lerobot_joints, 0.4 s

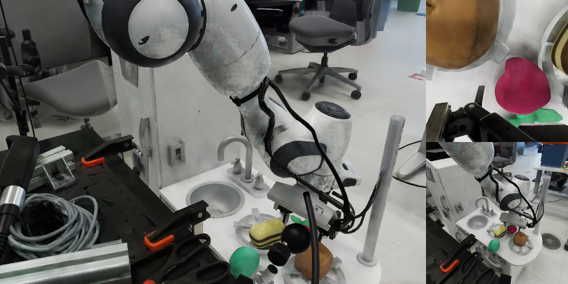R joints -6 89 1 -58 10 149 -34, 683 -43 26, 3 12 -99, -33 94 10, 87. Camera 125 -512 663, 48 73 -49, 84 -54 0
{"j1.pos": -6.1, "j2.pos": 89.3, "j3.pos": 1.4, "j4.pos": -58.1, "j5.pos": 9.9, "j6.pos": 148.6, "j7.pos": -33.8, "grip.pos": 100}

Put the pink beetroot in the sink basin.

{"j1.pos": -6.2, "j2.pos": 89.3, "j3.pos": 1.4, "j4.pos": -58.1, "j5.pos": 9.8, "j6.pos": 148.6, "j7.pos": -33.8, "grip.pos": 54}
